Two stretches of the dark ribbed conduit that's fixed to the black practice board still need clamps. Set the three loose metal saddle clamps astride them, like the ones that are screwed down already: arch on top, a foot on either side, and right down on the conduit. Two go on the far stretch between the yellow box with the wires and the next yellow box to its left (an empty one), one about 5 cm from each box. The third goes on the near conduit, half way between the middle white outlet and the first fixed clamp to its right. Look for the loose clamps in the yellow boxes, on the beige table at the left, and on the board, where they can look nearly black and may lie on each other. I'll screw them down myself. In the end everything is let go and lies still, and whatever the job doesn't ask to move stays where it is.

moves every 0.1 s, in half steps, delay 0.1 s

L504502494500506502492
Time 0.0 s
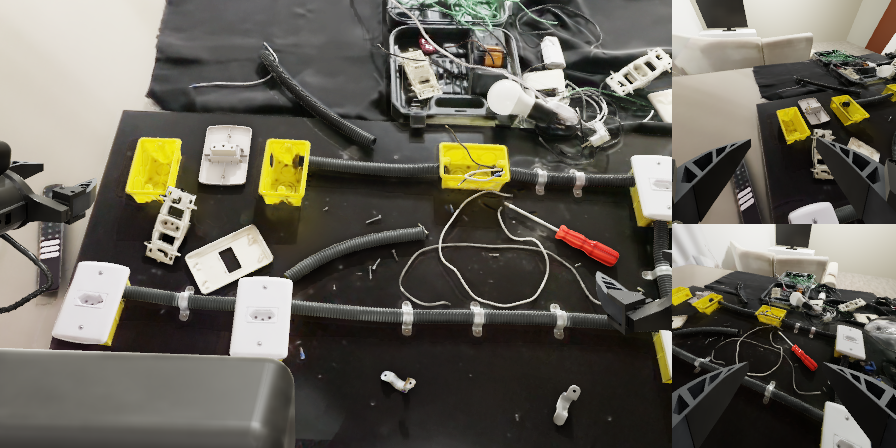C560 R592661329476559577595498531089e598594206 L415664364527560575594499467090e421654245

L507504486498512504492
L510510471496524506490
L514514463497532508494
L511520457495534510492
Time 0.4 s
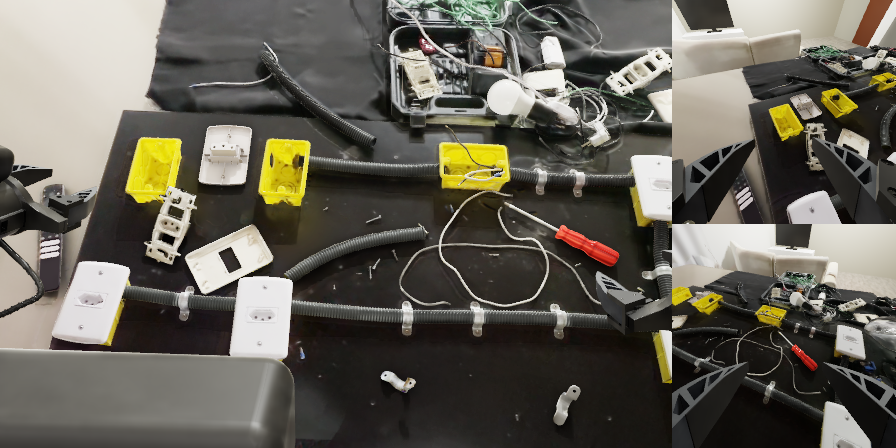C560 R592661329476559577595498531089e598594206 L417664360535561571589501455079e417653244

L513520457495536510494
L513518457495536510491
L513518457493536510494
L515518457495536512492e423464485
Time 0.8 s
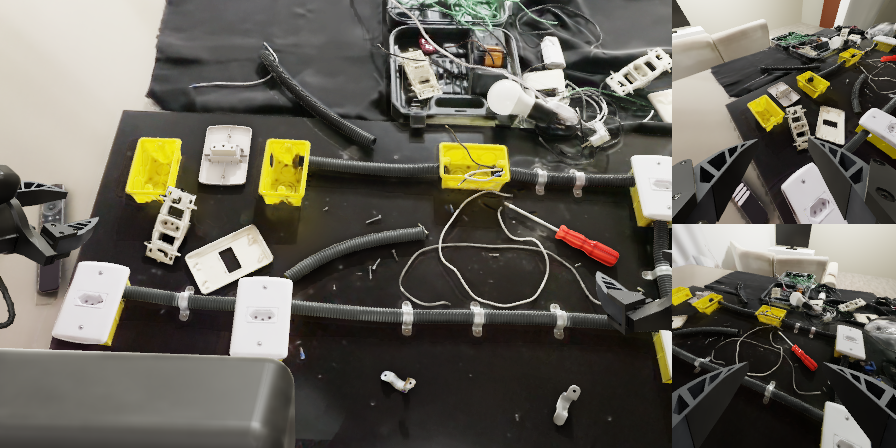C560 R592661329476559577595498531089e598594206 L421667352547566558574505433069e406649241

L515518457495536512494e419458483
L511524451493538512491
L513520453493538510494
L513518457495536510492e440458502
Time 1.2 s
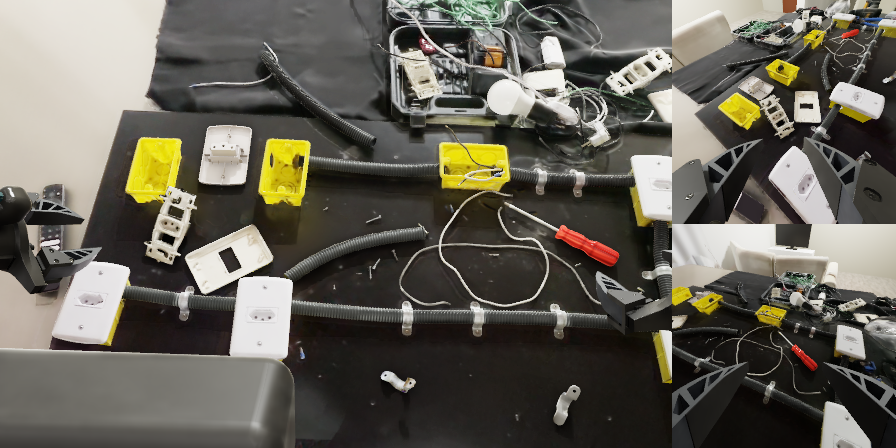C560 R592661329476559577595498531089e598594206 L424670343555572542553508416059e393643239

L515516459495536510494e436450502
L509522455495536512491
L513518455495538512494
L515516455495536510492e451452515
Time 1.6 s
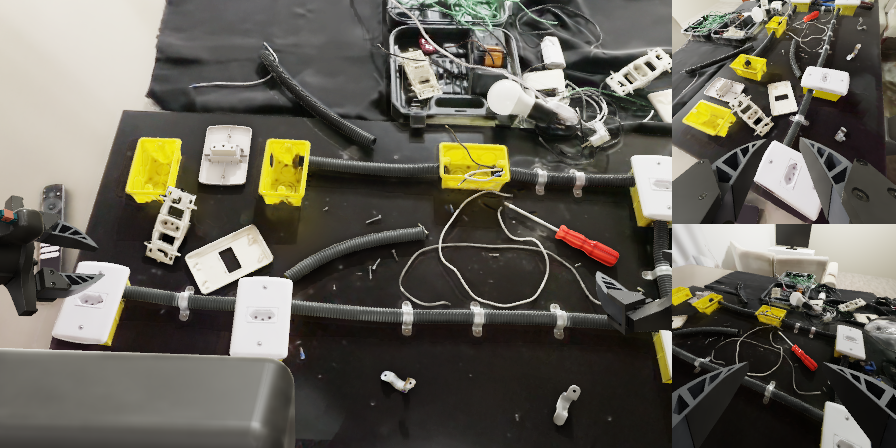C560 R592661329476559577595498531089e598594206 L428674334559577525529509405048e383635240

L513514459495536510494e447444519
L507520455495538514491
L511516457495538512494
L513514459495536510491e470458530
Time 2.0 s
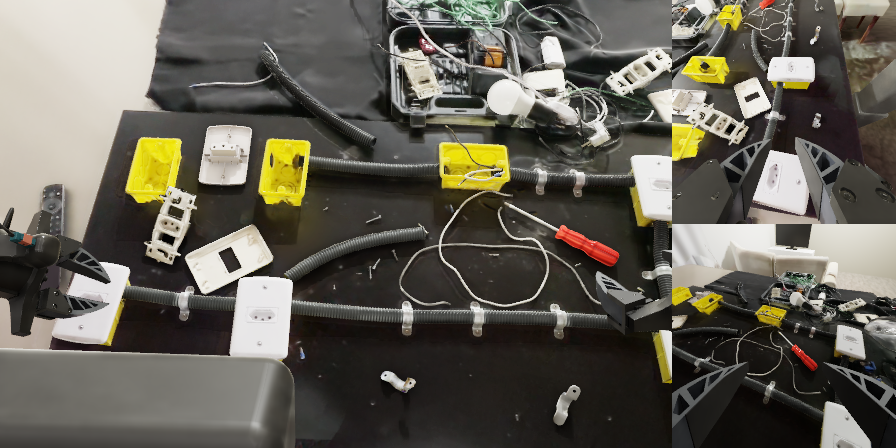C560 R592661329476559577595498531089e598594206 L431677325557582506502506400038e375627244

L512512465497532508494e468452530
L502508476499522508500
L505506482498518506500
L509506481498518506500e483470521
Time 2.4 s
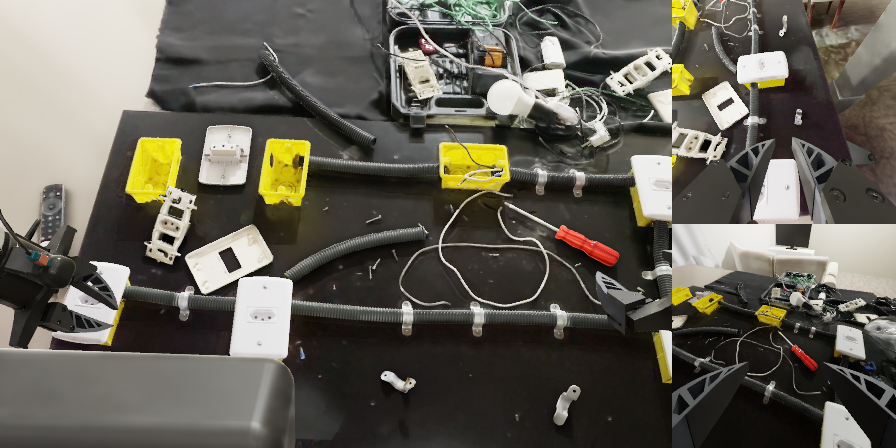C560 R592661329476559577595498531089e598594206 L433679319553585493482503402031e371620249

L507504484498516504500e479462523
L501502488500512504500
L503502492500510504500
L504502494500508502500e489474515
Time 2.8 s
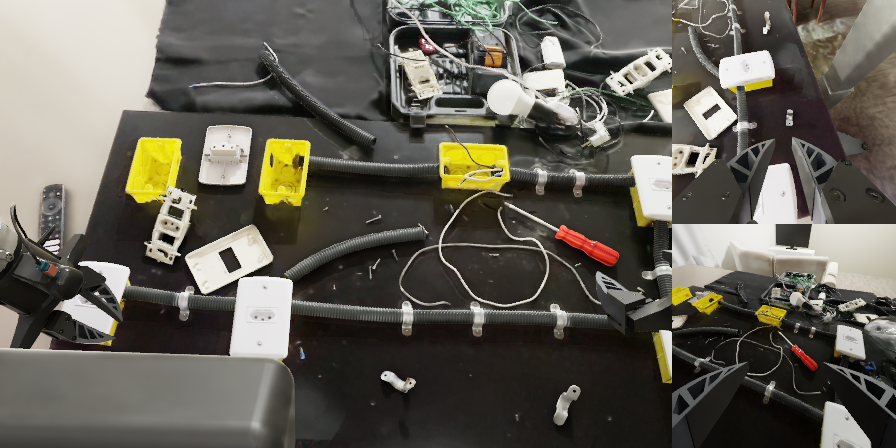C560 R592661329476559577595498531089e598594206 L434680315549586487472502404031e369616252

L504502494500508502500e487468517
L497502492498508504500
L503502490500510502500
L504502494500506502500e493482512
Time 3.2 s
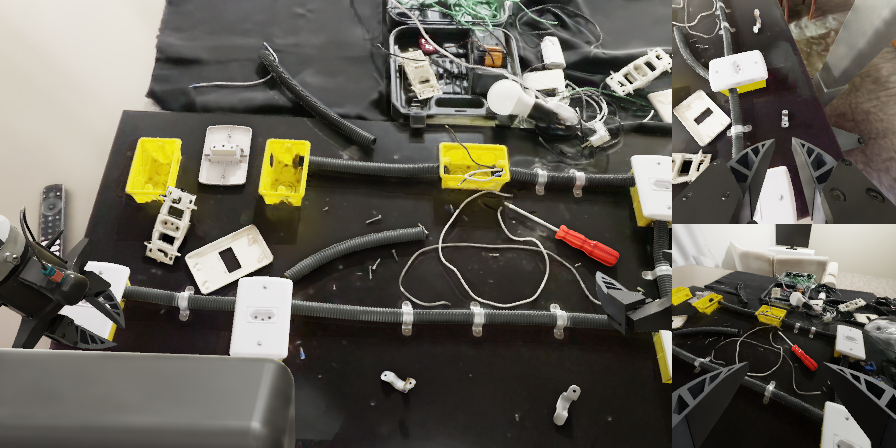C560 R592661329476559577595498531089e598594206 L435681314547587484467501406031e367612255

L504500496e493482510
L498498502
hold
hold
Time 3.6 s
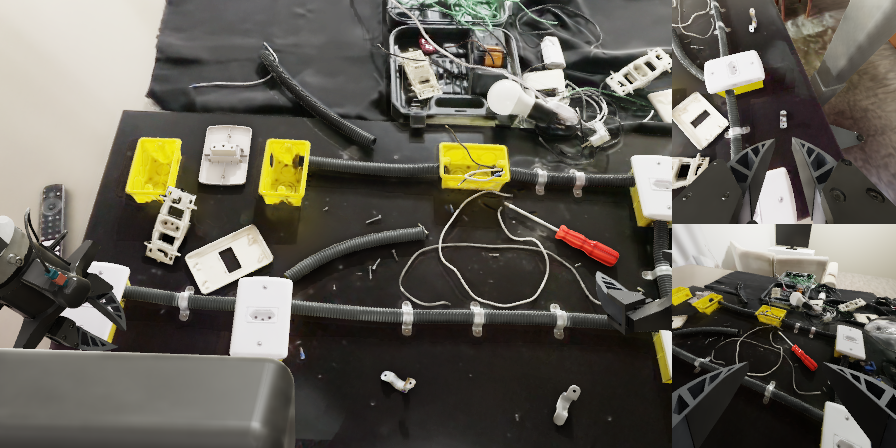C560 R592661329476559577595498531089e598594206 L435681313546587483465500406031e367611256

hold
L514526493
L527550488500500502500
L537564482
L537562484
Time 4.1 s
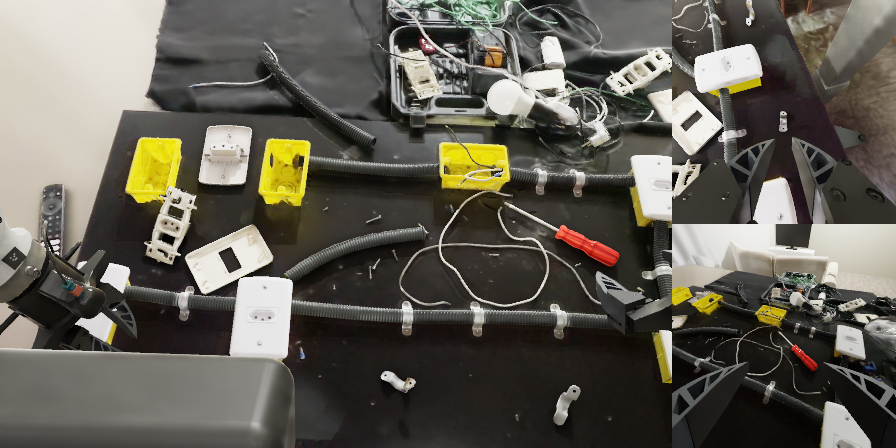C560 R592661329476559577595498531089e598594206 L438687312545588483465500406031e368614256

L527548488e511518509
L519534491e505506512
L510520497
L506516498
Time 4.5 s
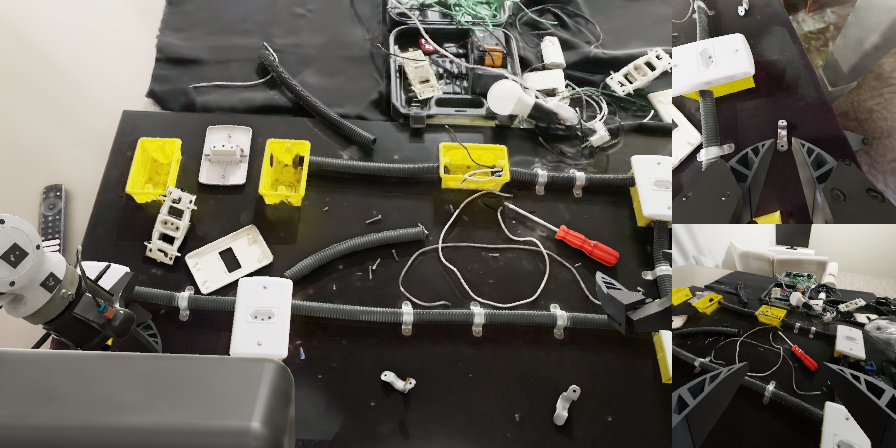C560 R592661329476559577595498531089e598594206 L444696310546587483465500406031e370618257

L504510500
L502506500
L500504500
hold
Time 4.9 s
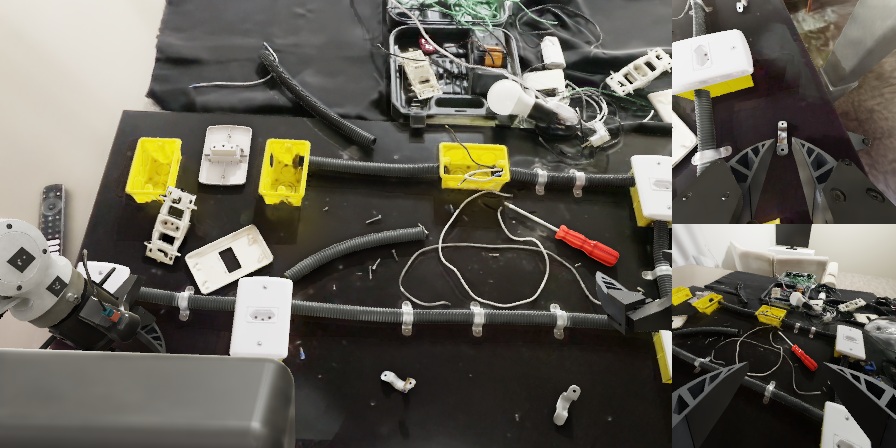C560 R592661329476559577595498531089e598594206 L444697309546587483465500406031e371618258

L500504500500500502477
L500502500500500502477e499494508
L502500500500500500488e496492506
hold
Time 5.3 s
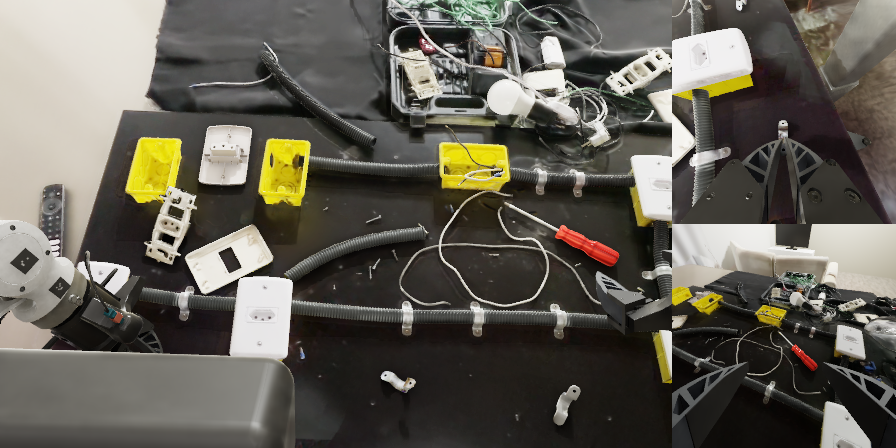C560 R592661329476559577595498531089e598594206 L445698309545588483465500406013e371618258

hold
hold
R492498503498500500494 L498490500500500500504
R484498503496502502494 L496480500
R468492508494504502492 L488456505
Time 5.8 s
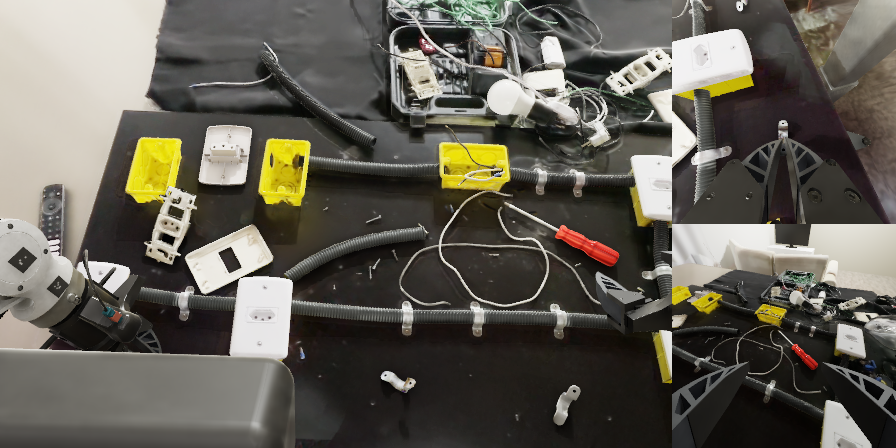C560 R592662329476560576595499531086e598594207 L444697309545588483465500406013e370617258

R458490509492504503495 L484436507
R464488508494500502500 L485448509
R457488511492502504500 L489456513508504505500
R443486516486508507500 L491450515513510509500
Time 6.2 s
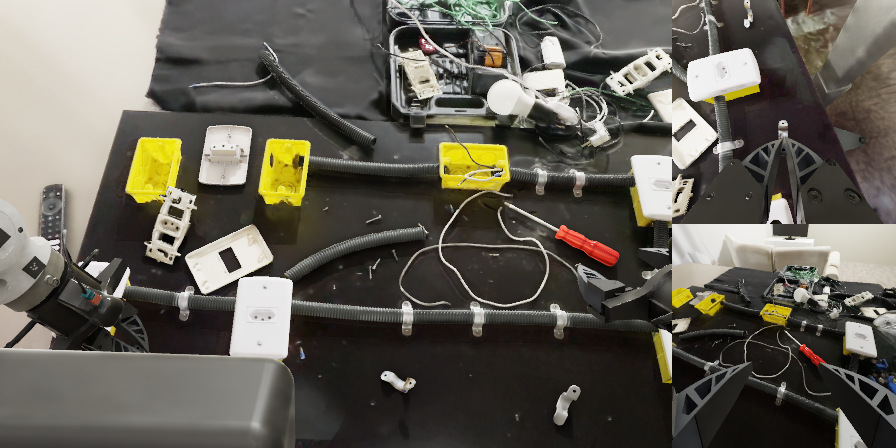C560 R585661330477564573596503528080e598594208 L442687311545588483465500406013e368612258

R425482517486506507492 L499460522523516513500
R425482517486504505492 L508478526529520516500e497482514
R425484515484504507492 L515488519529522516500e499488516
R425482515484504507495 L515486523531522516500
